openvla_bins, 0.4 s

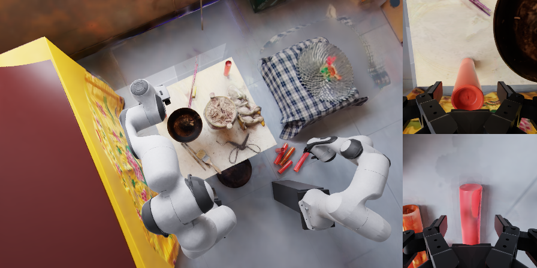R 848 165 1717, -15 33 93, 81 58 -8, 65. L -225 -132 1131, 2 13 99, 42 90 -12, 75. Camera 1285, -1 -12 -99

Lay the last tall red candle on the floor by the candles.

128 128 128 128 128 128 196 128 128 129 129 128 128 95
